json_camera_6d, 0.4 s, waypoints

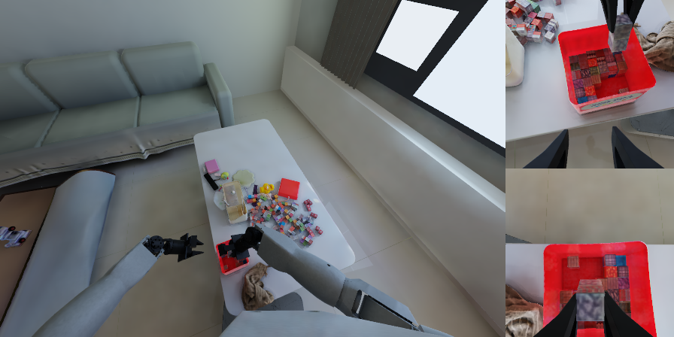R -102 396 791, -55 63 56, -32 -77 55, 19. L -241 372 787, 71 34 62, 14 79 -60, 35. Base. Camera 1059, -1 -61 -80
{"right": {"position": [-0.102, 0.396, 0.791], "rotation": [-0.773, -0.120, -0.623, -0.323, -0.770, 0.550], "gripper": 0.019}, "left": {"position": [-0.241, 0.372, 0.787], "rotation": [0.693, -0.508, -0.511, 0.138, 0.790, -0.598], "gripper": 0.035}, "base": [0.000, 0.000, 0.000]}

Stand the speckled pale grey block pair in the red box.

{"right": {"position": [-0.143, 0.402, 0.791], "rotation": [-0.828, -0.004, -0.560, -0.364, -0.757, 0.542], "gripper": 0.008}, "left": {"position": [-0.285, 0.369, 0.780], "rotation": [0.721, -0.491, -0.489, 0.138, 0.793, -0.594], "gripper": 0.036}, "base": [0.000, 0.000, 0.000]}
